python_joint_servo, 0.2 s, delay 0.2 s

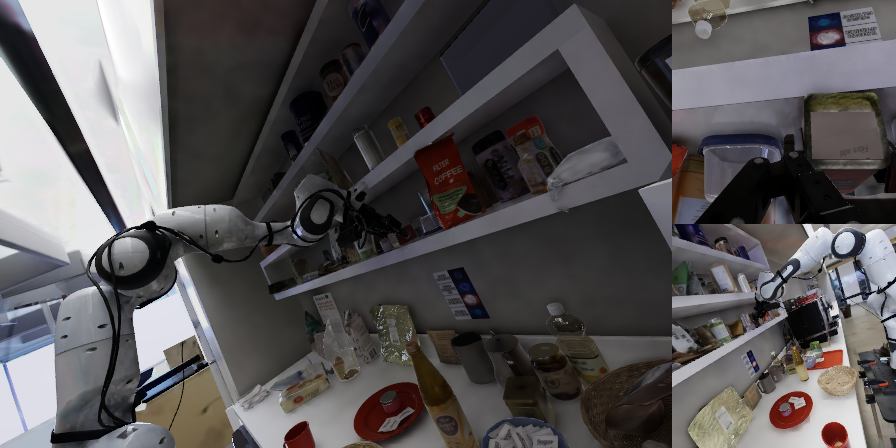R joints 30 12 -38 -98 5 148 4, 760 -76 519, 64 -13 -76, 20 98 0, 45. Camera 141 -663 557, 58 81 10, 76 -49 -43
arm.servo_j([0.529, 0.210, -0.665, -1.717, 0.088, 2.586, 0.067])
arm.gripper.move(0.045)

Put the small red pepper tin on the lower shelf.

arm.servo_j([0.533, 0.207, -0.668, -1.721, 0.077, 2.589, 0.073])
arm.gripper.move(0.060)
